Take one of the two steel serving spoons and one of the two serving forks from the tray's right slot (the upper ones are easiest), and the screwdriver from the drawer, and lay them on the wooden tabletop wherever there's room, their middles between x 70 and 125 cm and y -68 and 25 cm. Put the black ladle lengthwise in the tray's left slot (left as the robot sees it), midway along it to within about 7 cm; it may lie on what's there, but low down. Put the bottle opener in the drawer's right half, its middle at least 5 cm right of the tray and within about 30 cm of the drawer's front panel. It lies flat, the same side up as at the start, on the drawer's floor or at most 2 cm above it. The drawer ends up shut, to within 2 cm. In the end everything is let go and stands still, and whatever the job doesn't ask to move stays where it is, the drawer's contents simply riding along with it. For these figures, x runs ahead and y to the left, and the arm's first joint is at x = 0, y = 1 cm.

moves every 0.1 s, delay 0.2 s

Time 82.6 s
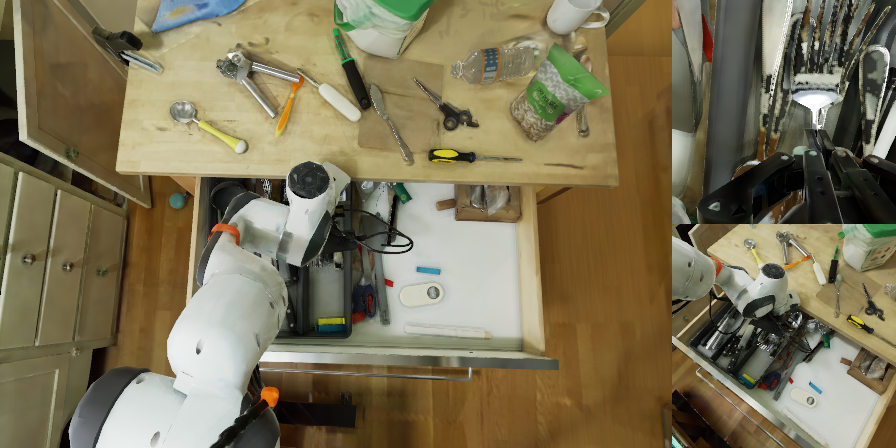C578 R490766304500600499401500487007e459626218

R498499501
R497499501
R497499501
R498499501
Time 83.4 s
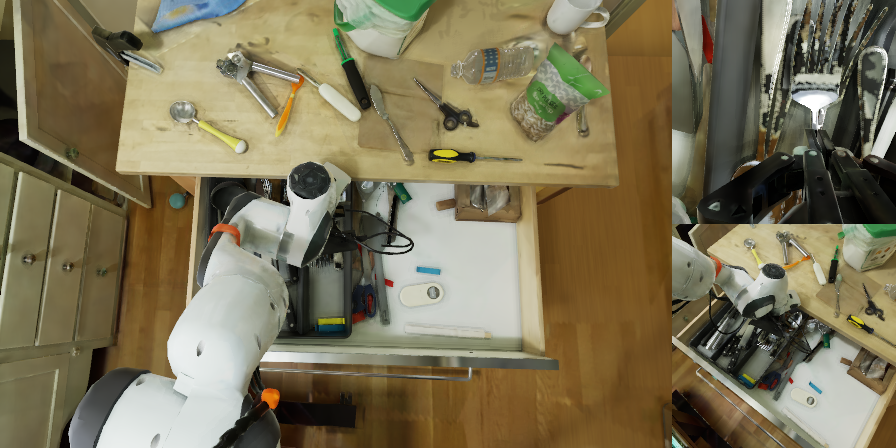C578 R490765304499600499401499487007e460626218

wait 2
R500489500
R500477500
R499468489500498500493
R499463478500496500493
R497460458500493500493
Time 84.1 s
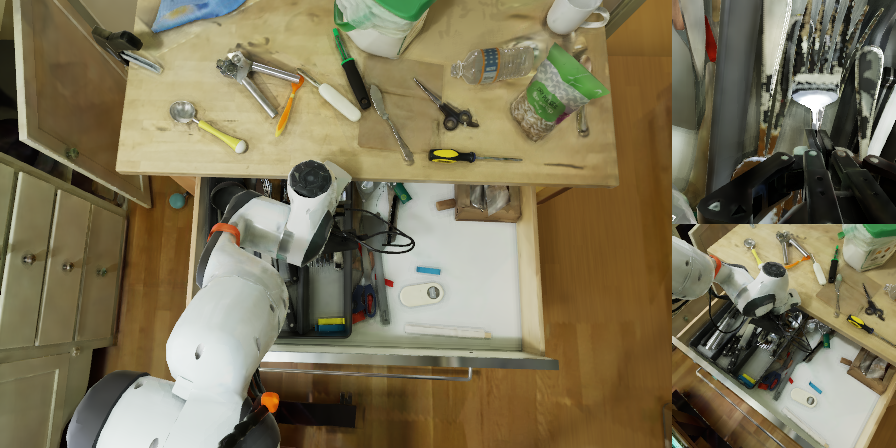C578 R490761304499600499401499486007e459623216

R495458443500491499493
R487450448500486499493
R479441458501481499493
R472433477501477499493
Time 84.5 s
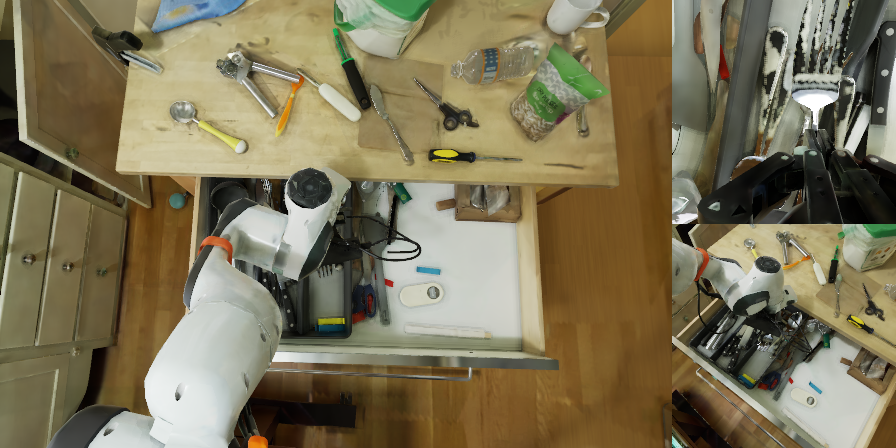C578 R489750293498600499402498478007e457612206

R468428490501475498493
R468428499500474497493
R469430504500474497493
R465441514500475497493
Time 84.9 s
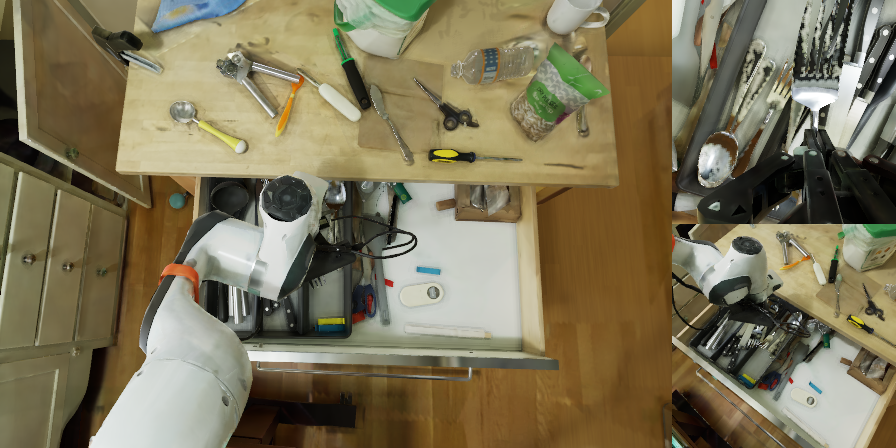C578 R479730289497600499411497455007e452602193

R461451524500476497493
R462469534500480497493
R466484539500484497493
R470495542500488497493
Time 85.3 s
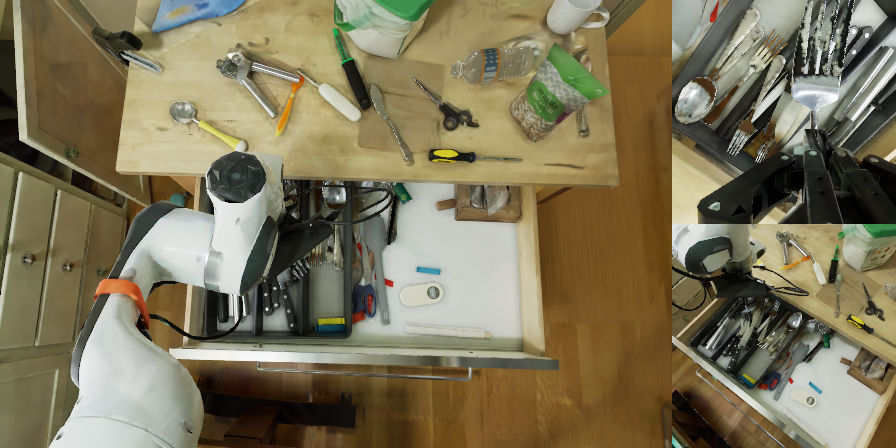C578 R465712292498600500424498435007e447597186

R483502536500492498493
R483506539500493498493
R481507541499492498493
R476506546499491497493
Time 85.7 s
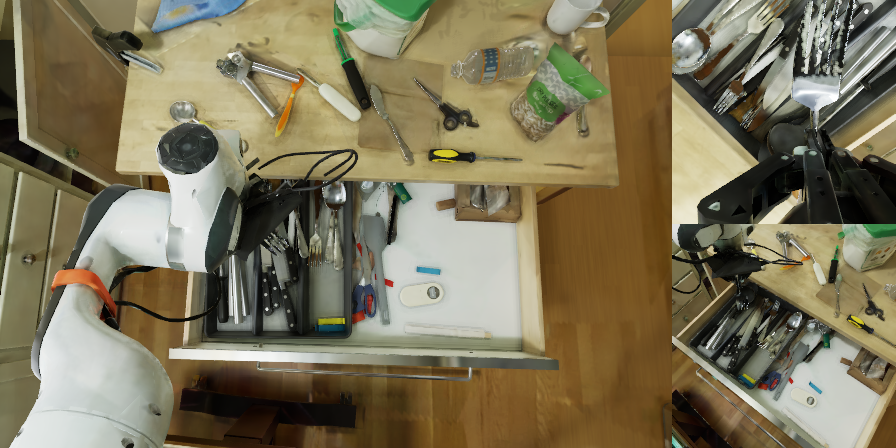C578 R455710300498600500432498426007e445599190

R480505540500493497493
R479505542500493498493
R478505543500493498493
R474505547500492497493
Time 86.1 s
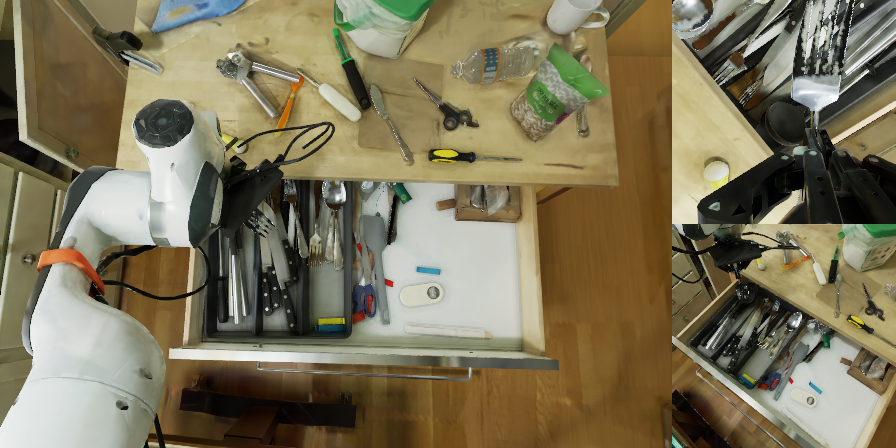C578 R446710308498600500439498421007e444602196

R480506541500494497493
R478507543500493497493
R477507544500493497493
R473506548500492498493
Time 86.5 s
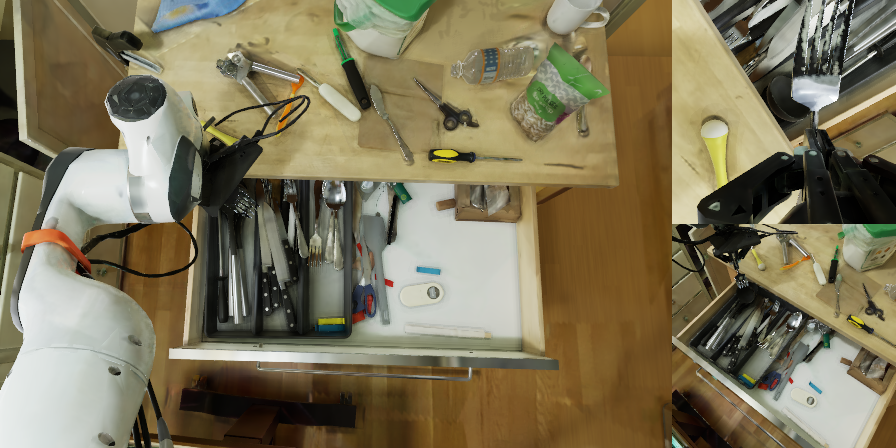C578 R438709315498600499445498417007e443606202

R479506542500494498493
R478507543500494498493
R477508545501493497493
R473508548501492497493
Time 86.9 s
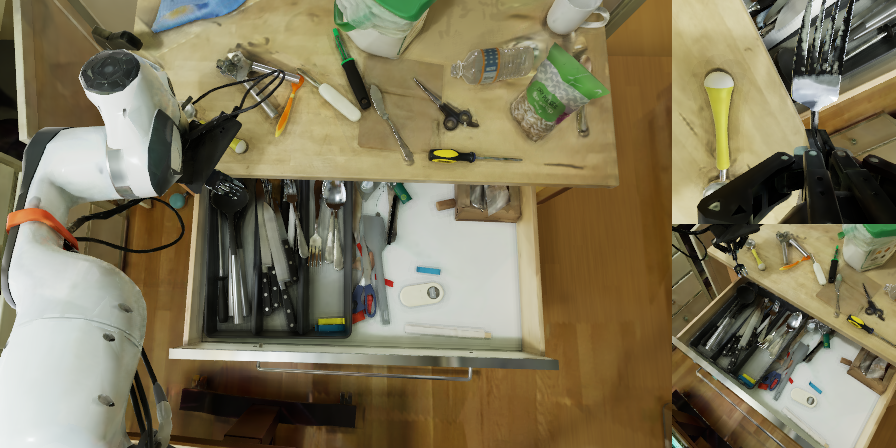C578 R430709323497600499451497413007e441611209

R478508542501494497493
R481514539501494497493
R485519536501495497493
R488521533501496497493
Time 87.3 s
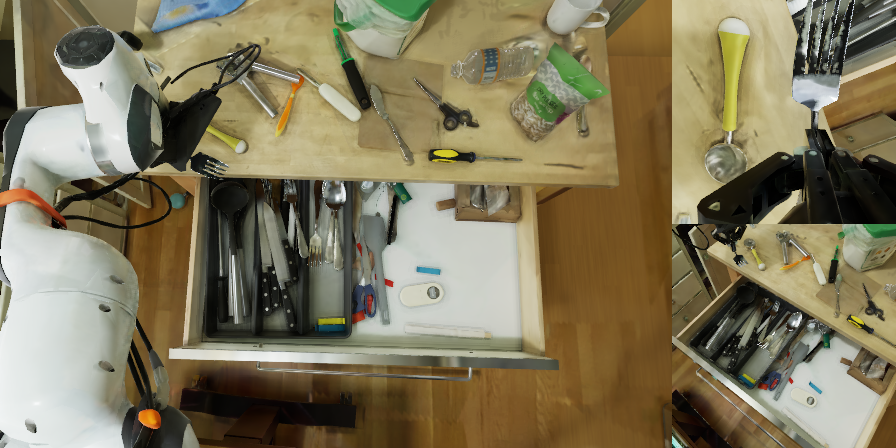C578 R422709330498600499457498410007e439617214

R491519530501497497493
R494520525501498497493
R497519521501499497493
R500519517501500497493
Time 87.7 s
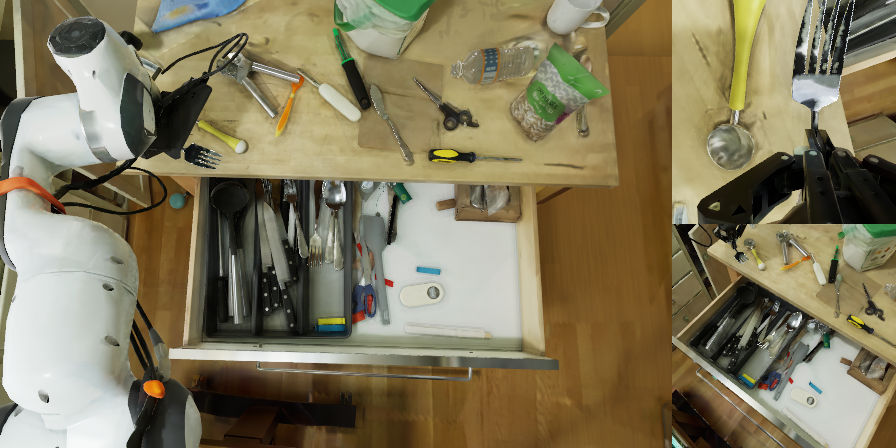C578 R419712335498600498460498408007e438622219

R501518516501500497493
R501518515502500497493
R500518515502500497493
R500518516502500497493
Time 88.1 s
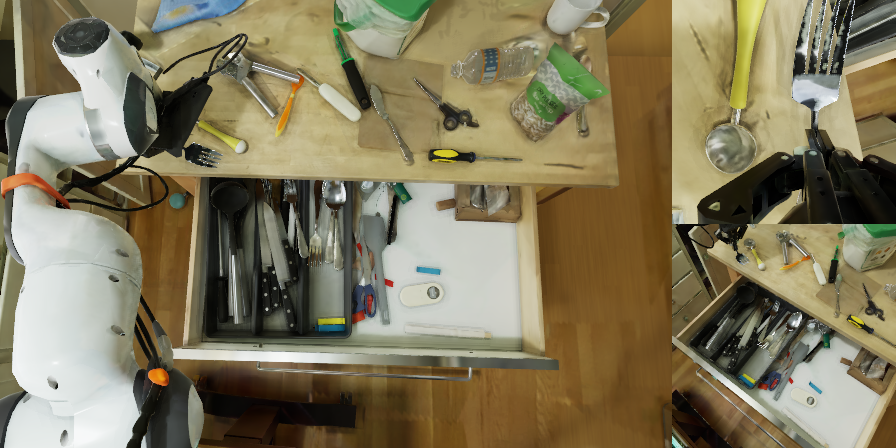C578 R418716335497600497461497408007e438625221

R500516516503500497493
R500513517503500497493
R500511517503500497493
R500509518504500497493
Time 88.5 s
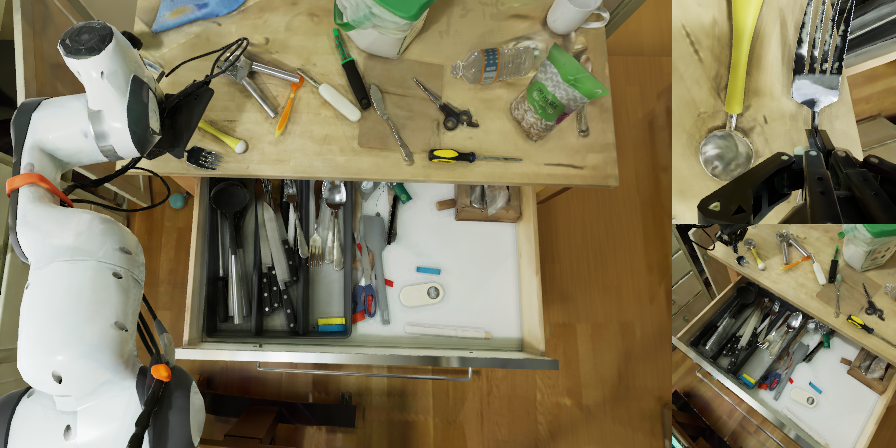C578 R418718335497600496461495408007e438625221

R500509517504500497493
R500509517504500497493
R499509516503500498493
R500507512
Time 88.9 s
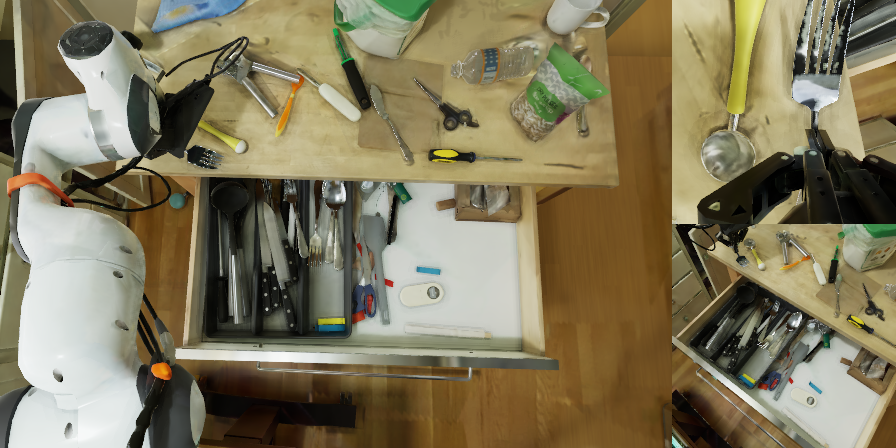C578 R419718336498600497461497408007e438627222

R501504508
R502501504
R502498501
R501497499
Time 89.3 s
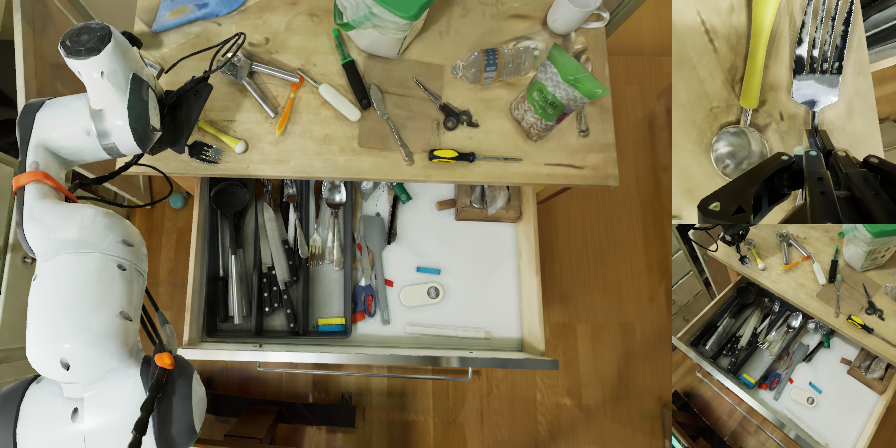C578 R418721339499600499462499408007e437629224

R500498498
R500499497
R500499497
R501499497
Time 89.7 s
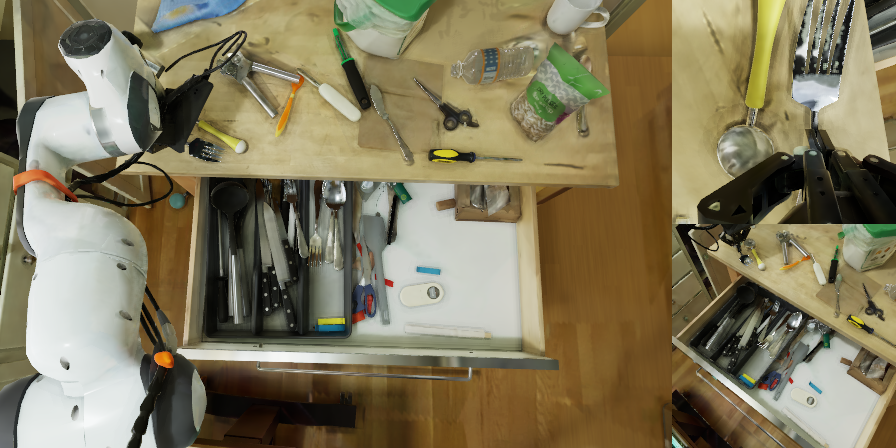C578 R418720340500600500461500408007e437629224

R501499497
R501499497
R500499497
R500499497
R500499497
R500499497
R500499497
R500499497
R500499497
R500499497499500500514
R500500497499500500514
R500500497499500500514
R500500497499500500506
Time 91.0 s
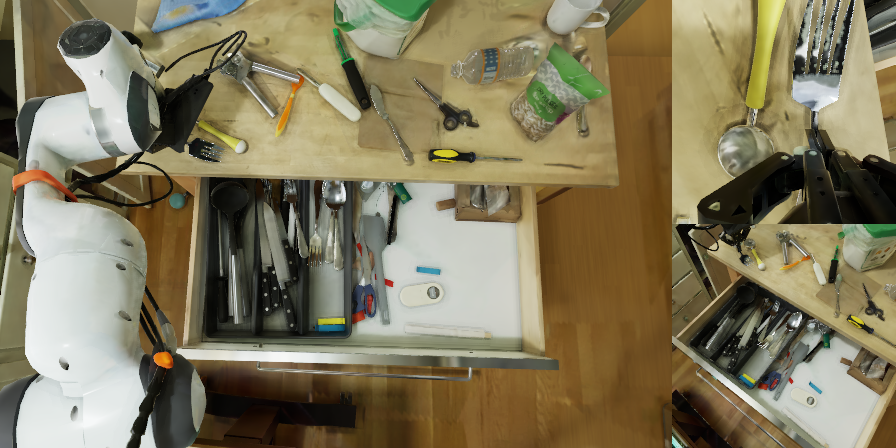C578 R418720340500600500461500408015e437629224

R500501497
hold
hold
hold
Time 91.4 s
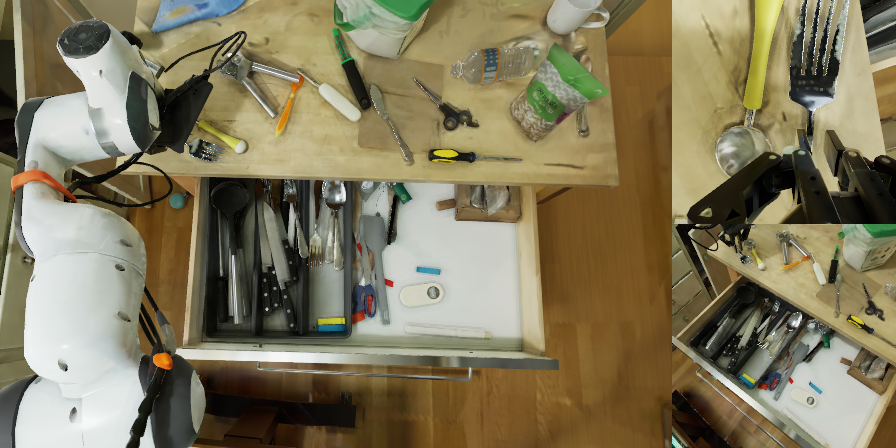C578 R418720339500600499461499408021e437629224

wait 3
R514489494500504500500
R527479488500508500500
R539480482500512500500
R544484478500513501500
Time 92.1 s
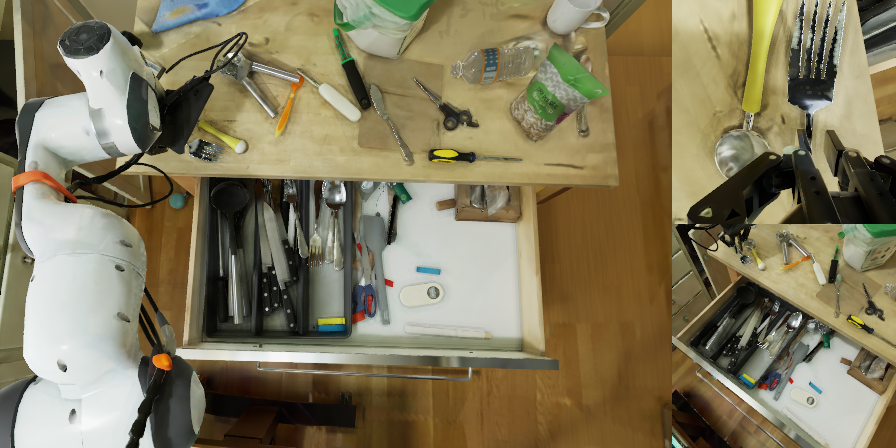C578 R421719339501600499458500409021e438627222

R545492475500514501500
R530498481501510501500
R528502484502510501500
R528503485503510501500
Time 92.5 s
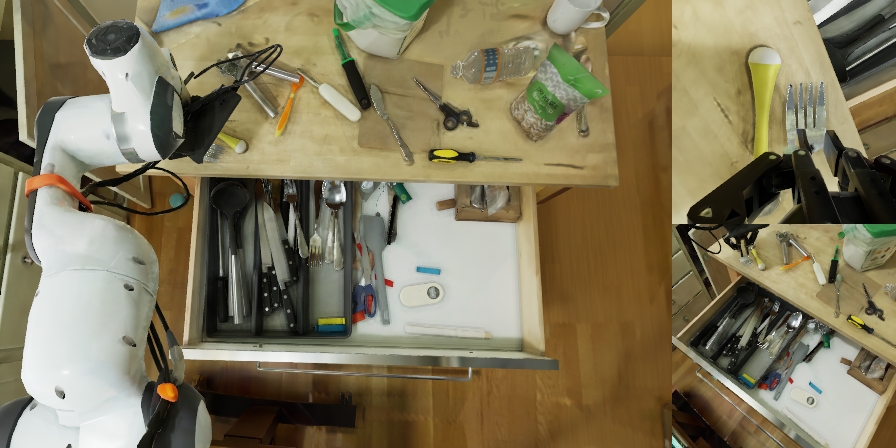C578 R435714332501600497447498415021e441621218

R534502484503512501500
R525501489503509502500
R528500489503509502500
R530500488503510501500
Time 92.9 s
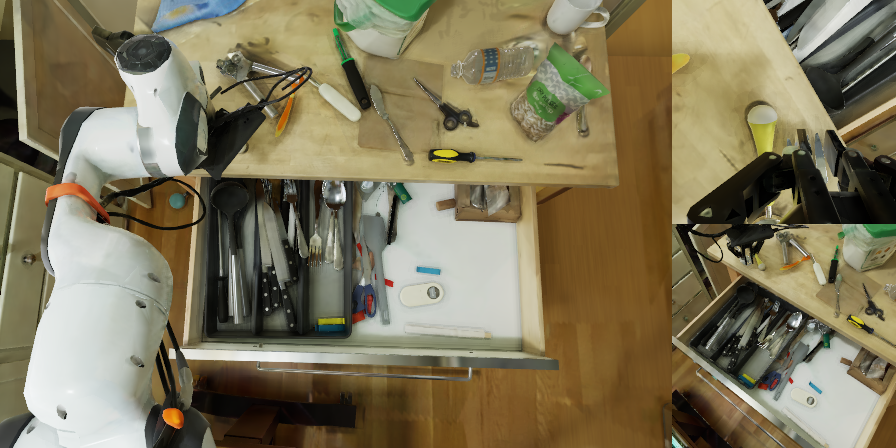C578 R445715327501600496438498421021e444616213

R535500486503512501500
R525500491504509501500
R527500490504509501500
R529500489504510501500
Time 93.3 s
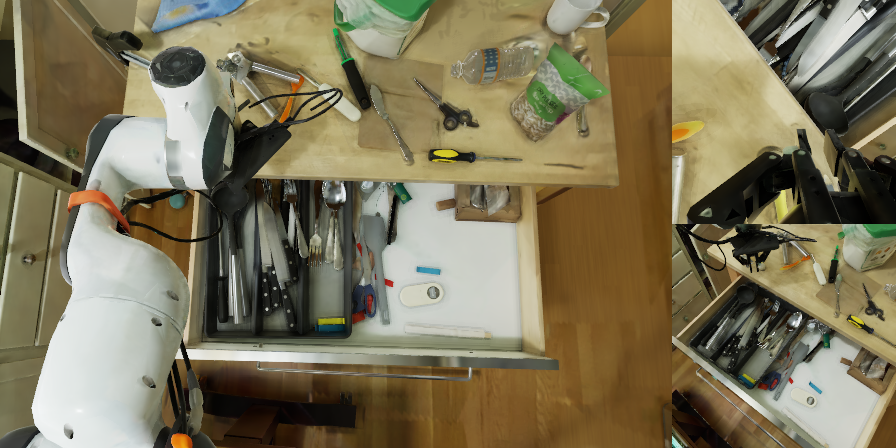C578 R456714322501600496431498428021e447613210

R534500487504512501500
R526500492504509501500
R527500491503510501500
R529500491503510501500
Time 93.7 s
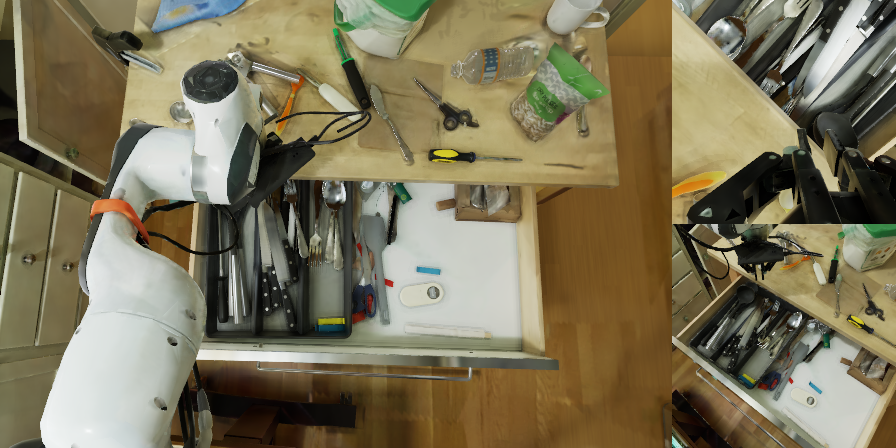C578 R467714316500600496423498437021e449610206

R535500489503512500500
R526501494504509500500
R528500493504509500500
R530500492504510500500
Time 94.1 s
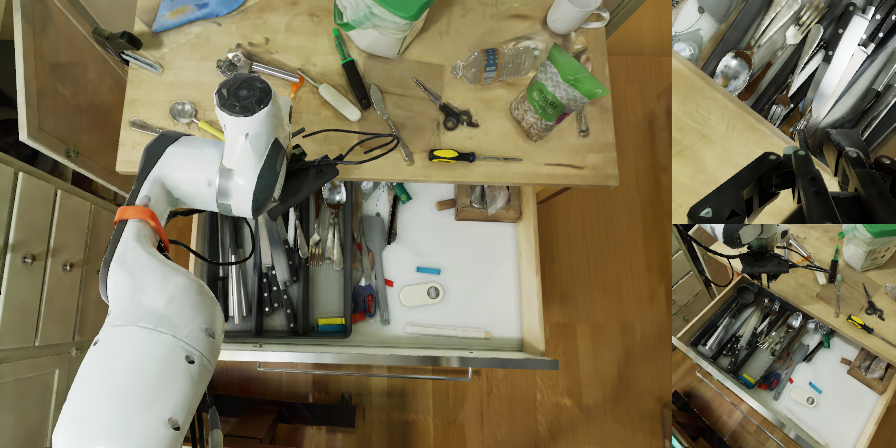C578 R477714311500600496416498445021e452608204

R535500489504512500500
R526500494504509500500
R528504493504510500500
R529508493504512500500
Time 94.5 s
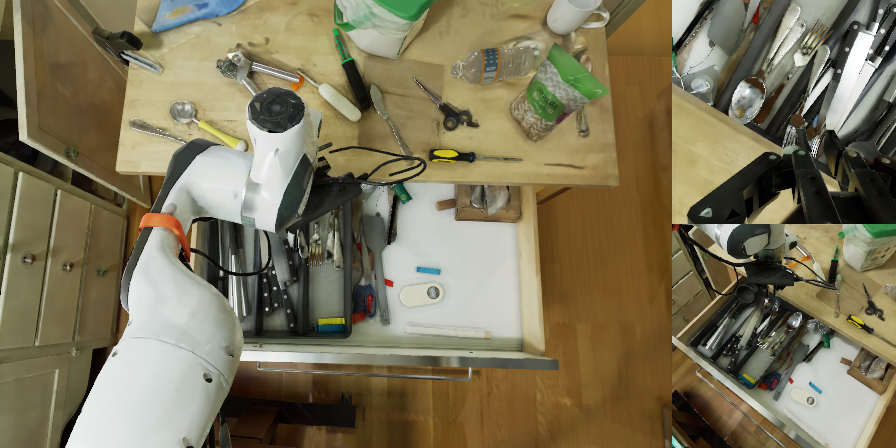C578 R487714306500600496411498455021e454607201

R534511492503514500500
R532522493503515500500
R527532496503516500500
R520539500504516500500
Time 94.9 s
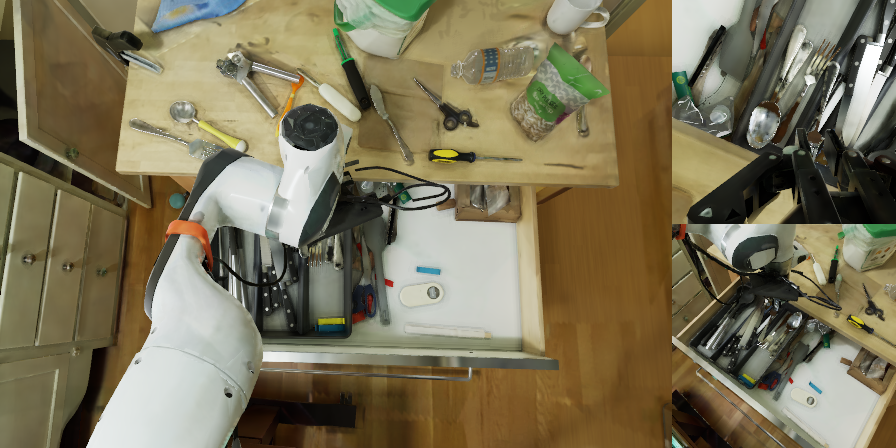C578 R496716302500600496406498466021e455607200

R512548506503515500500
R506553510503514499500
R503555512503514499500
R502542513503510499500
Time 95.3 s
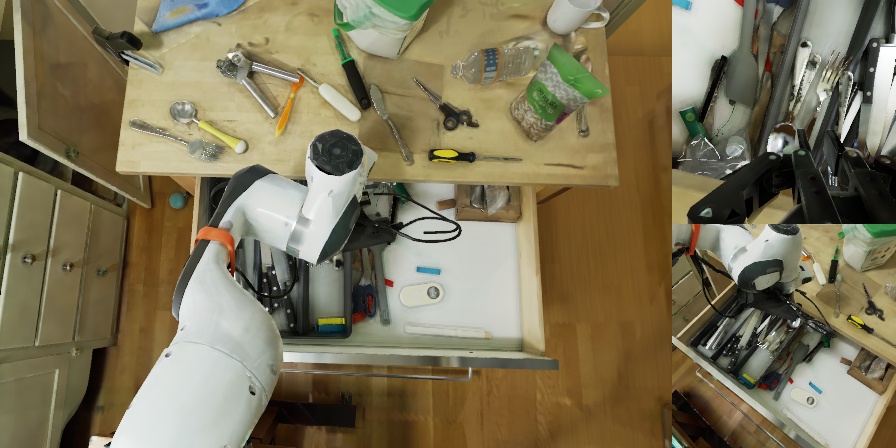C578 R501727298499600497402498482021e458609202

R501541513503508499500
R501543513503507499500
R501548512503507499500
R501539512503505499500
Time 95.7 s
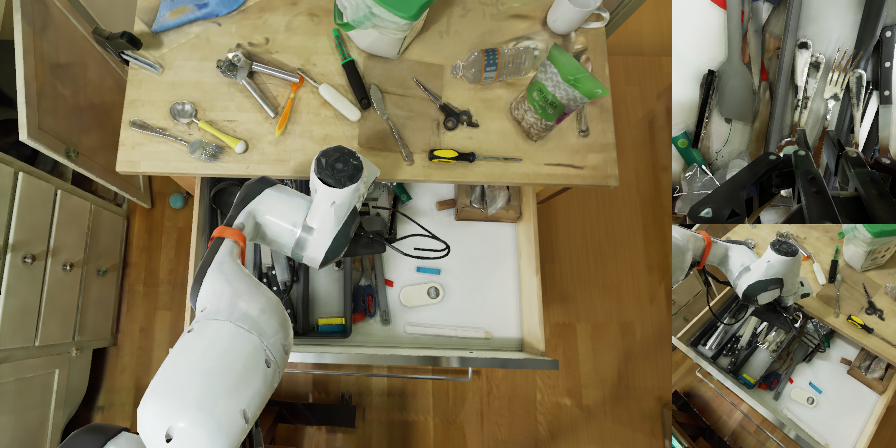C578 R501740298498600497400498493021e460613207

R501541511503503499500
R501540510503501499500
R501539510
R501534510
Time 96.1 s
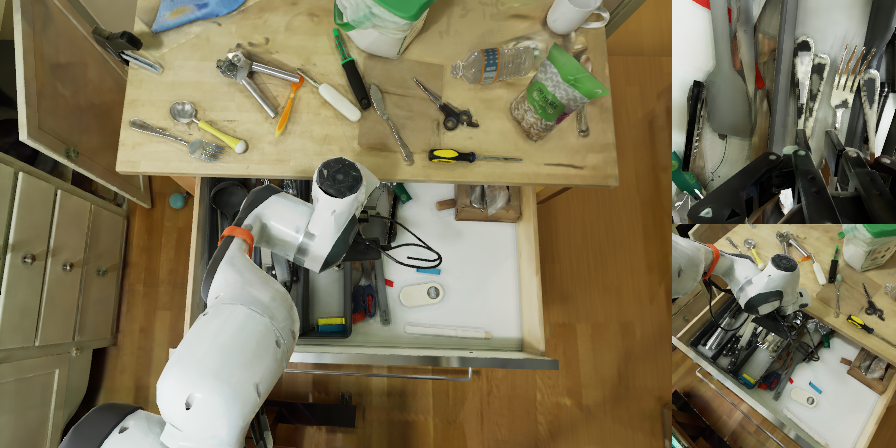C578 R501751297498600497400498497021e461618211

R501530510
R501526511
R501523512503499499500
R501519512503499499500
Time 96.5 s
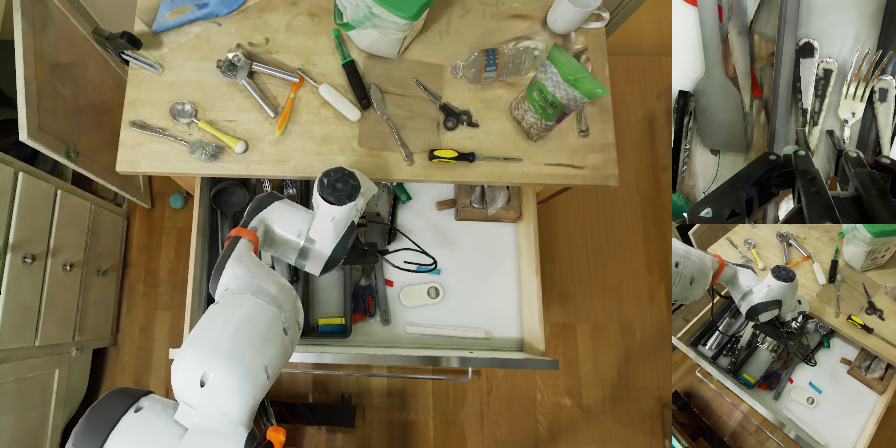C578 R500758297498600497400498497021e462620213

R501518513503499499500
R501517513503499499500
R501517513503499499500
R501518514
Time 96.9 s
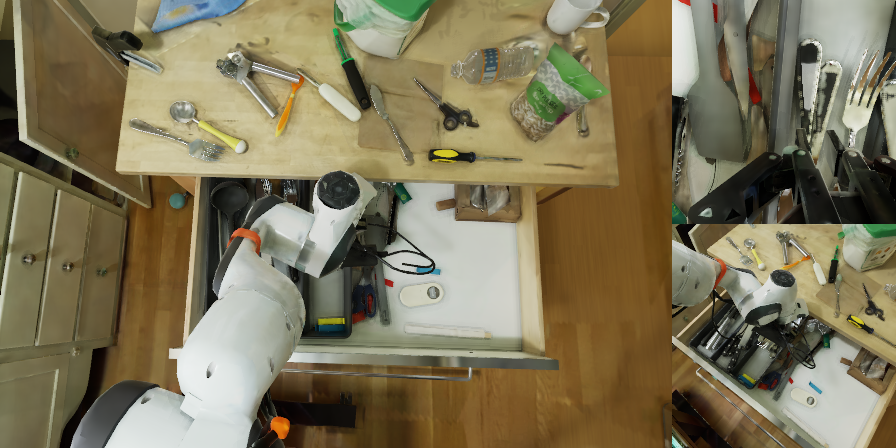C578 R501761296499600497400499497021e462622215

R501519514
R501516514
R501513515
R501510515
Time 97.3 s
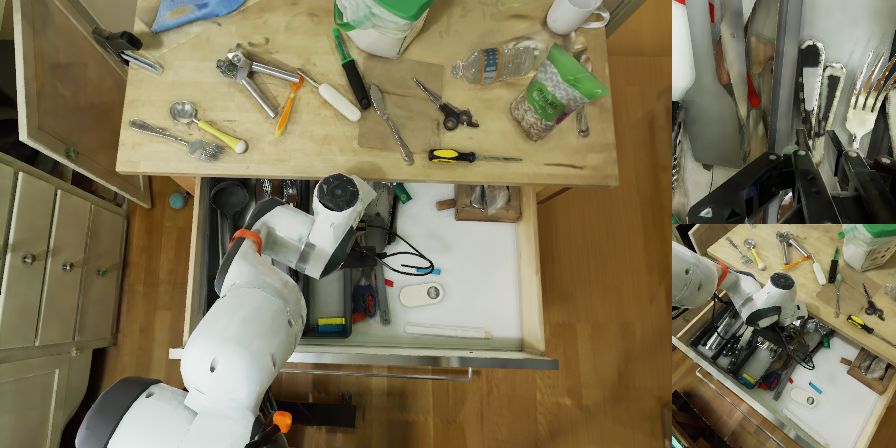C578 R500764296499600497400499497021e462623215

R502509516503499499500
R502508516503499499500
R501508516
R501508513
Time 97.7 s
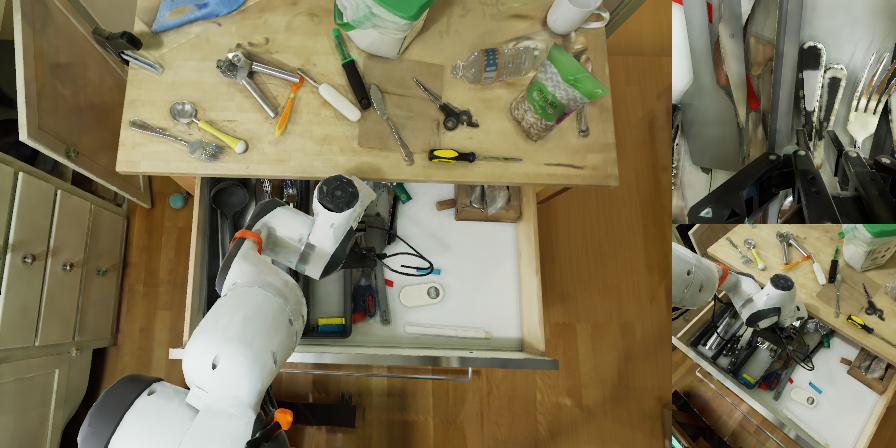C578 R501764296499600498400499497021e463624216

R500507510
R500504506
R501501503
hold
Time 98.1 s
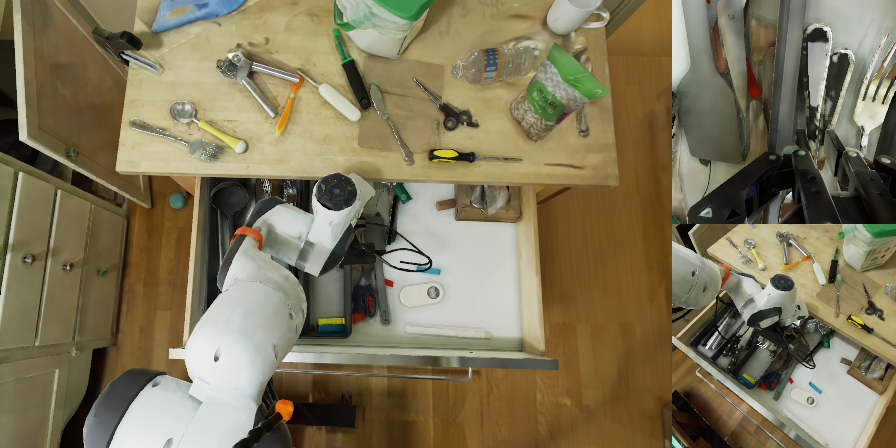C578 R501767299500600499400500497021e463626217

R501498499
R501498499
R500498498
R500499498
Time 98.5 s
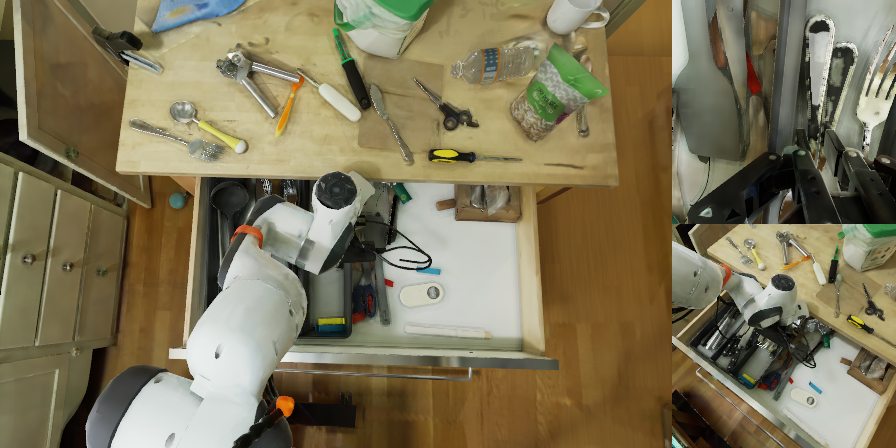C578 R501767300500600500400500496021e463627218

R500499497
R500499497
R500499497
R500499497
R500499497
R500499497
R500499497
R500499497
R500499497
R500499497
R500499497
R500499497499500500479
R500499498499500500479
R500499498499500500481
R499498500500500500490
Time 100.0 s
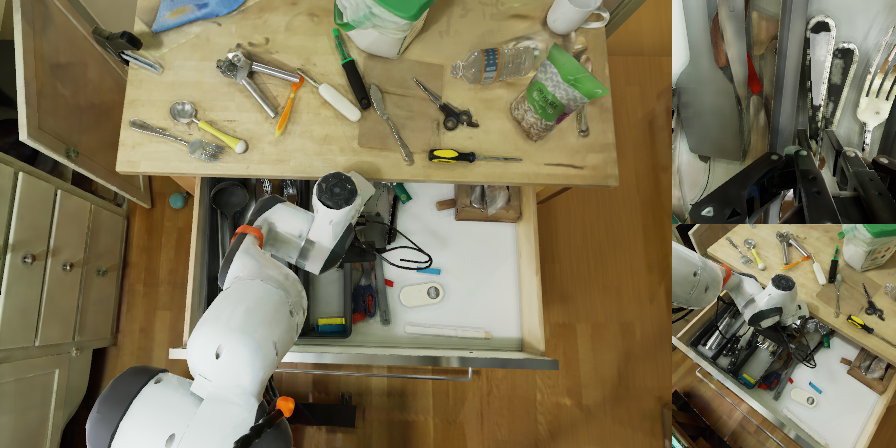C578 R501767300500600500400500496009e463627218

R499499500500500500491
R499499500500500500491
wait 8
R499488500
R499477500
R498468491499498500491
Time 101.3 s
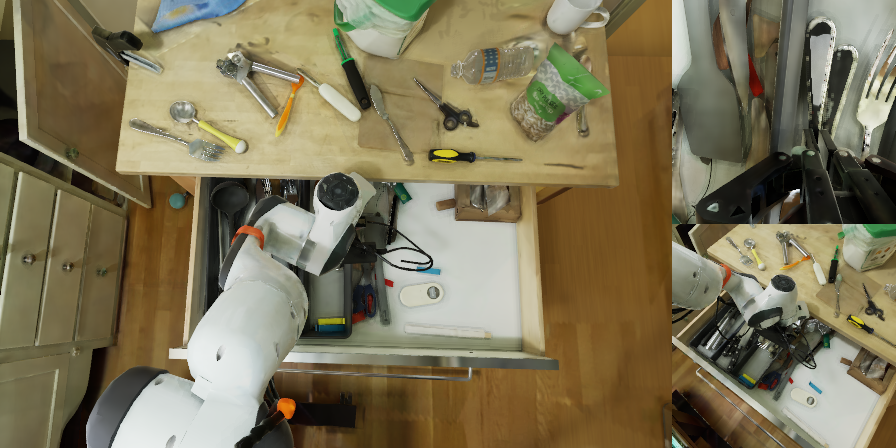C578 R501766300500600500400500496009e463625217

R498463483499495500491
R498458466499490500491
R499454453499487500491
R500452456499482500491
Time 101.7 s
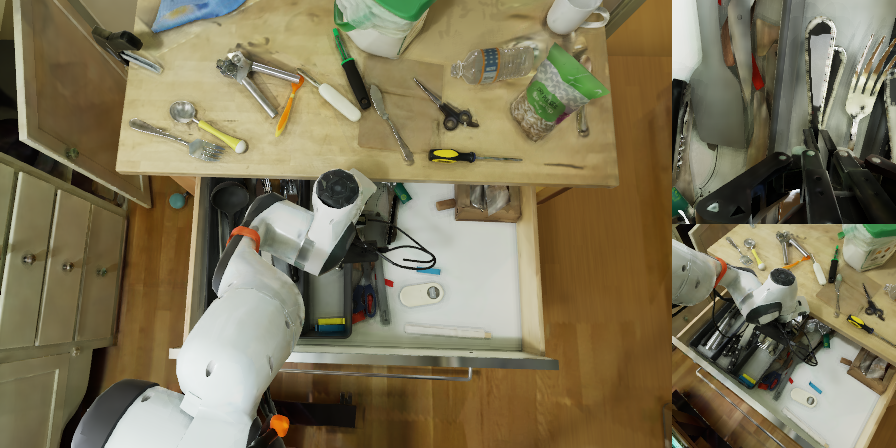C578 R501757298499600500400499493009e461619212

R499449464499479500491
R498448479500476500491
R498448491500474500491
R499449499500473500491
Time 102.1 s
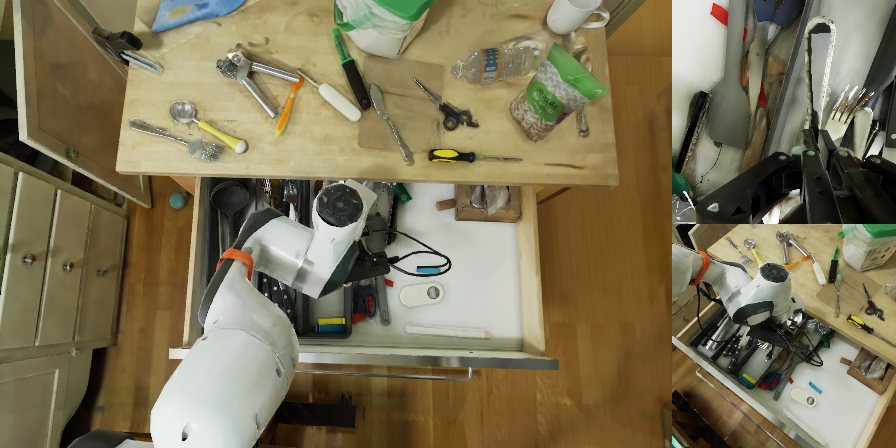C578 R501742287499600499404499474009e459609202

R501449502500473499491
R503451506500474499491
R504452510500474499491
R506457517500474500491
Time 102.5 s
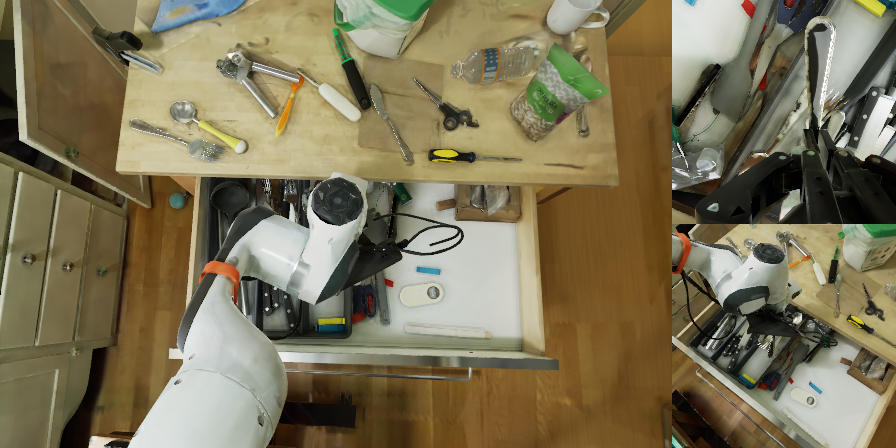C578 R501725286500600500416499446009e457602193

R508462524500473500491
R510471535500473500491
R511478544499473500491
R512489552499475500491
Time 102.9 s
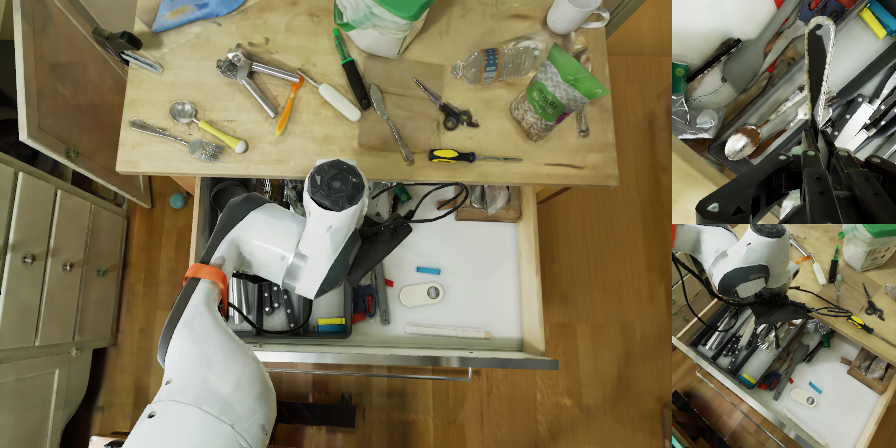C578 R501714290499600500431500427009e456601191

R514499559499476500491
R514507554499481500491
R515510556499482500491
R515509558499481500491
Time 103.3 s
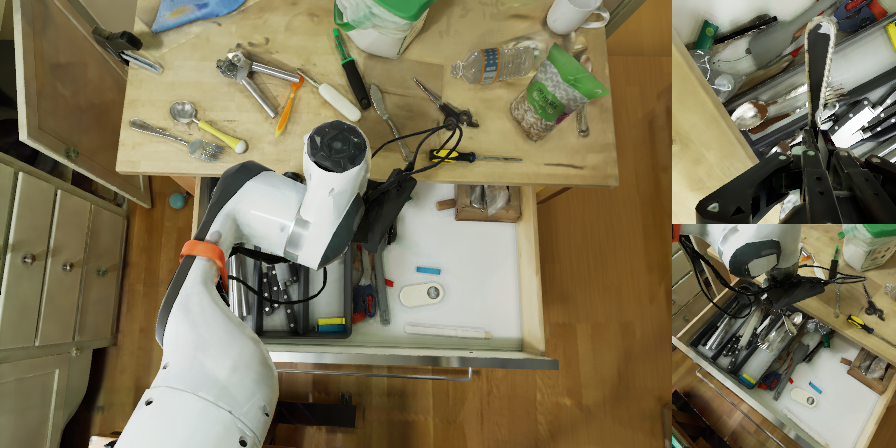C578 R502709302500600500453500412009e458605197

R514507552500483500491
R513507555500482500491
R513507555500482500491
R512507552500484500491
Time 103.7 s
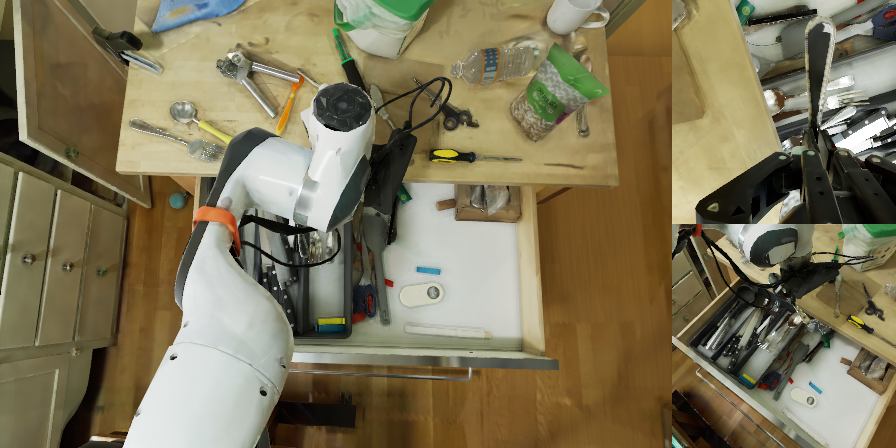C578 R504709312500600500468500405009e462612204

R512514547500486501491
R511520542500488501491
R510522537500490500491
R508519530500493500491
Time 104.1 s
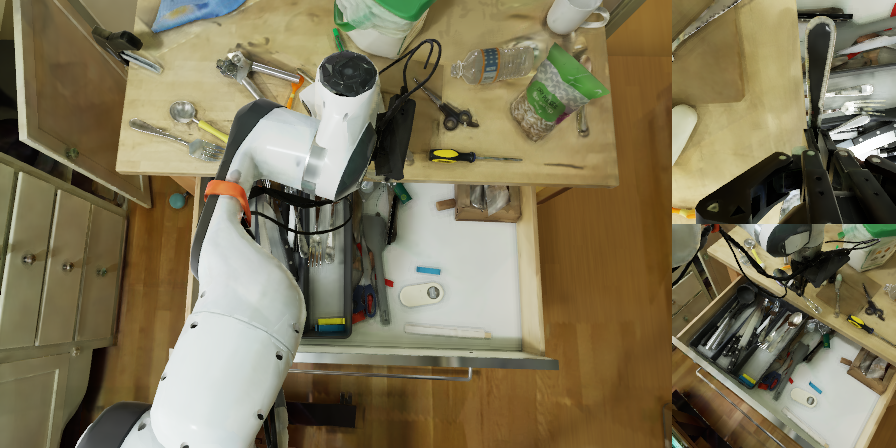C578 R506710322500600499482499402009e465620212

R506519523500495500491
R504517519
R503517516
R502517514
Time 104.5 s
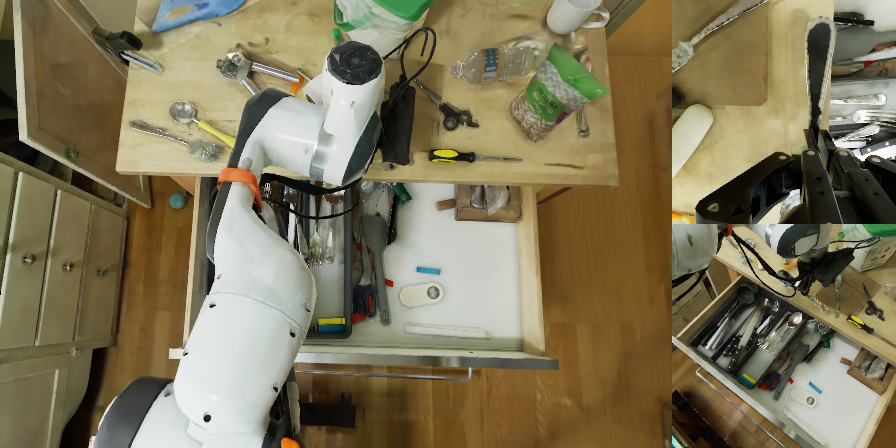C578 R507714326500600499488499401009e466626216

R502517513
R502517513
R502516514
R502513515
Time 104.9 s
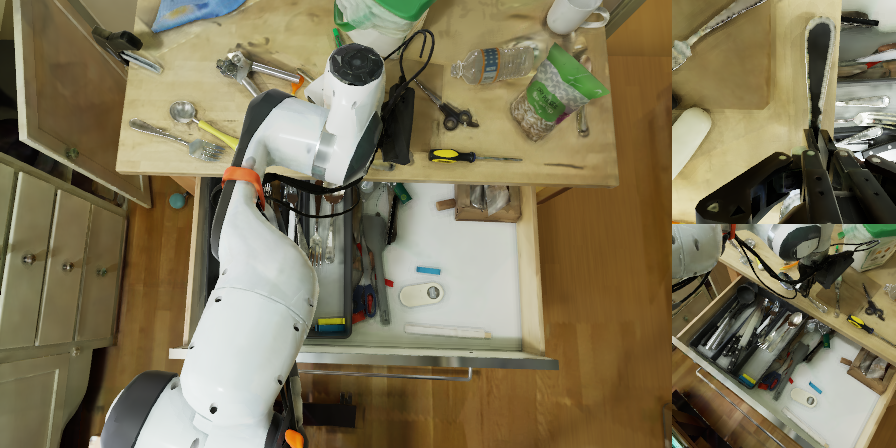C578 R507717326499600498488498401009e467628217

R503511515
R503509515
R503508515
R503508515
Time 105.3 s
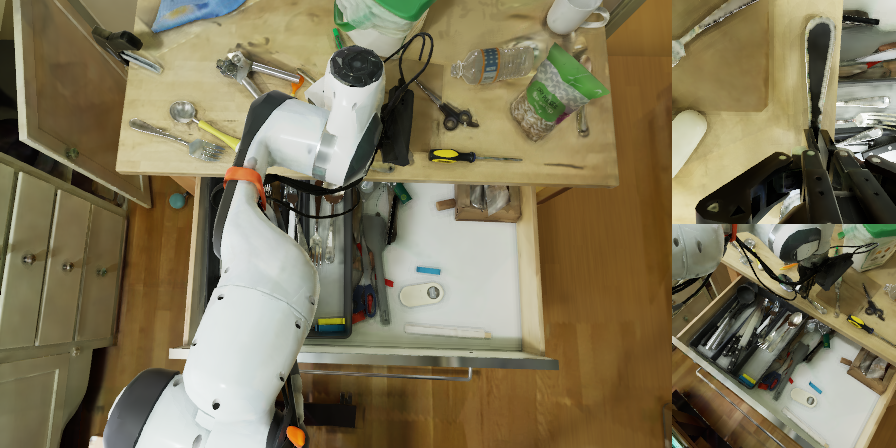C578 R507718326499600498488498401009e467629217

R503509515
R502508514
R502505512
R502500509
R502498506
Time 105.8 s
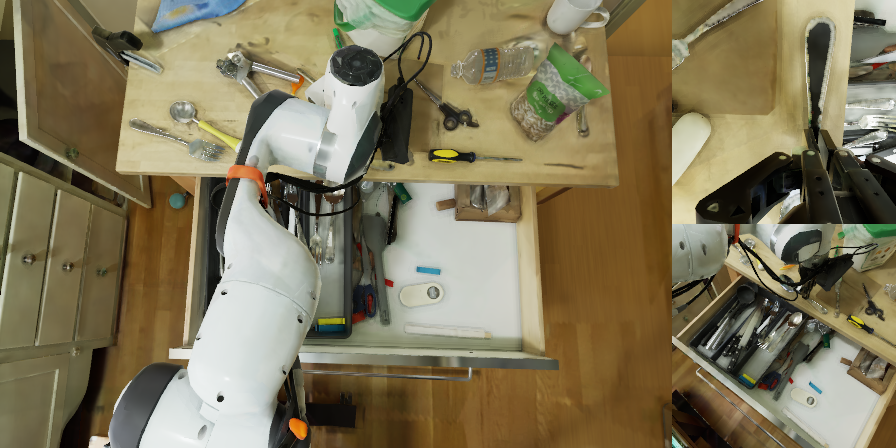C578 R508721329499600498489498401009e467631219

R501497502
R501498500
R500498498
R500499498
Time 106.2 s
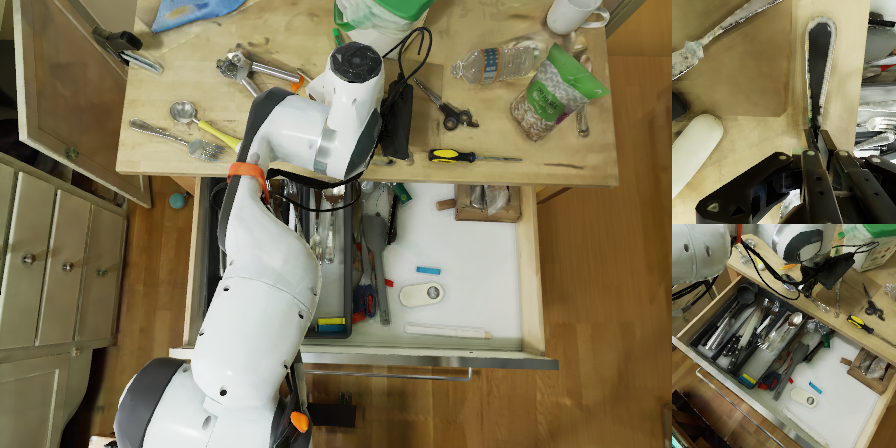C578 R508721331500600499489499401009e468633220

R500499498
R500499498
R500500498
R500500498
R500500498
R500500498
R499500498
R499500498
R500500498
R500500498
R499500498
R500499498500501500516
R500499498500501500516
R500499498500501500515
R500499498500501500508
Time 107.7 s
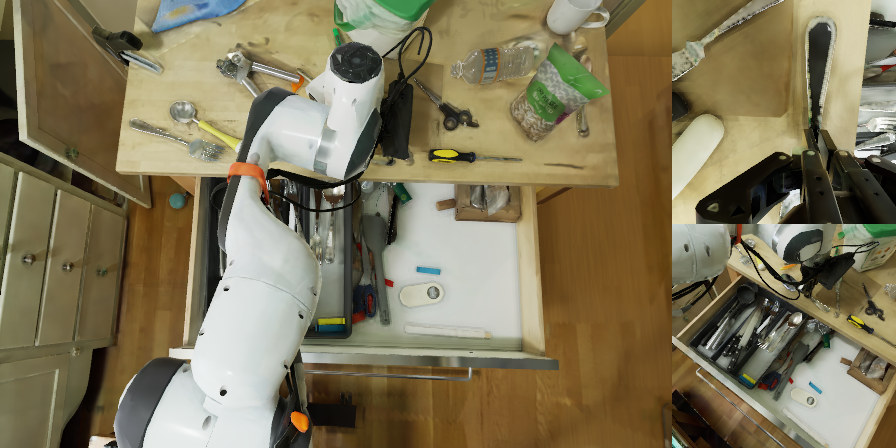C578 R508721331500600500489500401021e468633220

R500499498
hold
hold
hold
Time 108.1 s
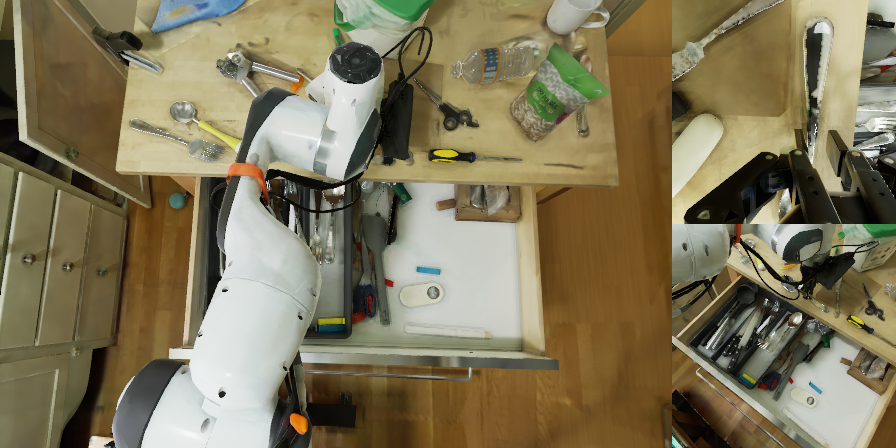C578 R508720330500600500489500401025e467632219

hold
hold
hold
R500485488500504501500
